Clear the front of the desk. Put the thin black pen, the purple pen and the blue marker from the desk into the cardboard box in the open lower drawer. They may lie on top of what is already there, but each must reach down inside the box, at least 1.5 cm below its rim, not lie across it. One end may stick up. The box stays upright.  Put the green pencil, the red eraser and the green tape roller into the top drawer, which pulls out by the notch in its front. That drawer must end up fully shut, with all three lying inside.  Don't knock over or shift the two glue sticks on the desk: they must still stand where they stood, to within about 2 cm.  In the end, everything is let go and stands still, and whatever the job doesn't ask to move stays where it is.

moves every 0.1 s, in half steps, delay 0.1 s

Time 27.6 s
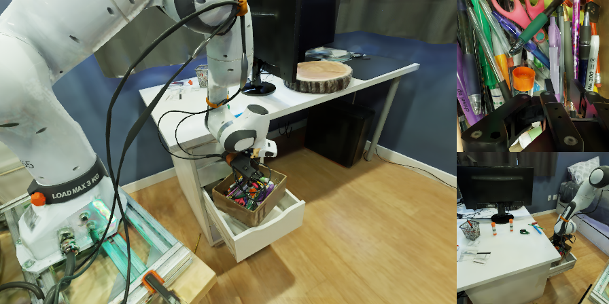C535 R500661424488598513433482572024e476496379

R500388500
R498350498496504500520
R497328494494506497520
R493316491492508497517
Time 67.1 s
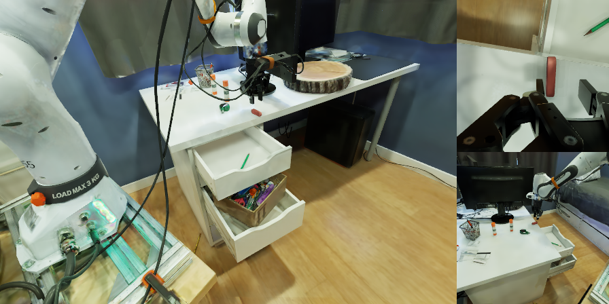C535 R516593471500600500419500441042e461470381

R505512516
R507512511
R507508507
R506504501
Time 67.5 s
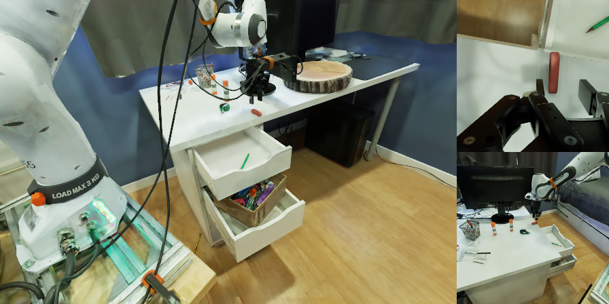C535 R515594473499600500420499441042e462472382

R504500498
R502496496
R500496496
R498496496
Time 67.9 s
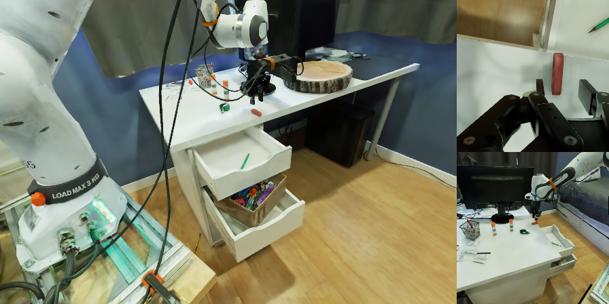C535 R516595473499600500419499441042e462474383

R498496496
R498496496
R498496496
R498496496
R498496496
R498496496
R496496498
R496496498
R496498496
R496500496
R496500496
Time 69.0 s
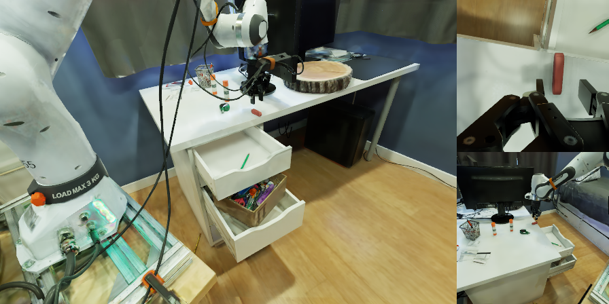C535 R516594473500600500420500441042e462473383

R496500498
hold
hold
hold
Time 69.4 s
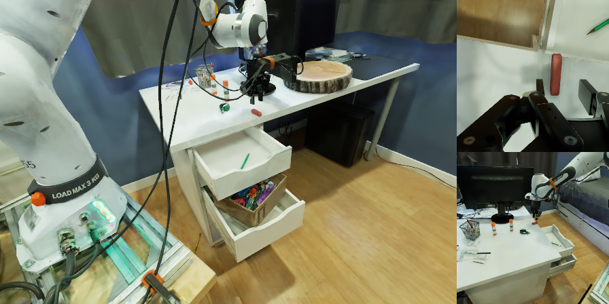C535 R516594472500600499420499440042e462473383

hold
R500516502
R498532502
R498556502502504500500
R497576506
R501576514
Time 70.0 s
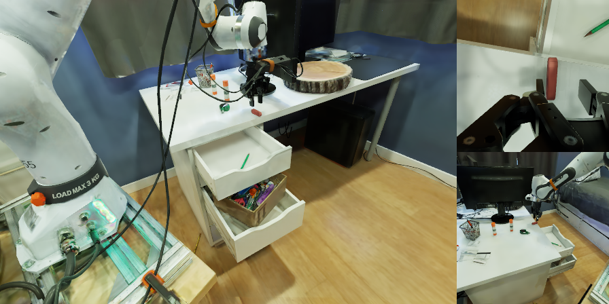C535 R515597471499600498420498441042e462473383

R503568516
R506550519
R510536521
R512524521
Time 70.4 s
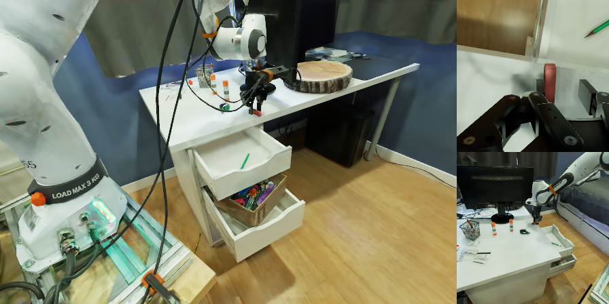C535 R514605470498600498419497441042e463476384

R512518523
R512516523
R512516523
R512516521
R512516521
R510516519504502498460
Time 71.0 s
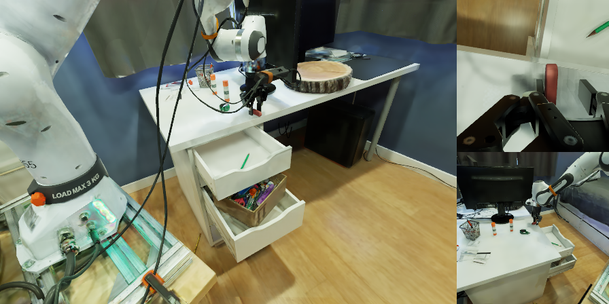C535 R514606470499600499419498441042e464477385

R507512515502502498460
R505508510502500500461
R503502506500500500471
R502498502500500500481
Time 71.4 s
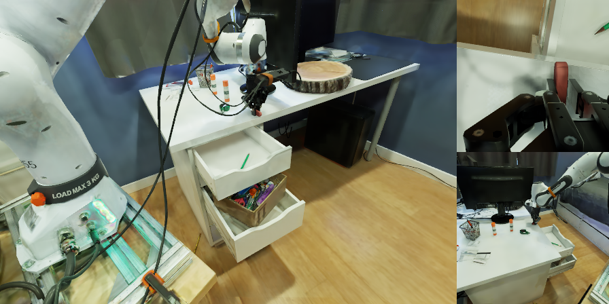C535 R515608472500600500419500442016e464479385

R500496500500500500488
R498496498500500500488
R496498496498500500488
R496498496
R496498496
R496498496
R498498496
R499498494
R499498494
R499498494
R499498494
R498498496
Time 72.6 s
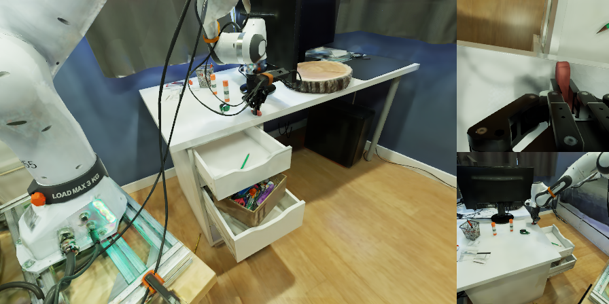C535 R516608473500600500419500442012e464480386

R498498496
R500496498
R500496498
R500496498
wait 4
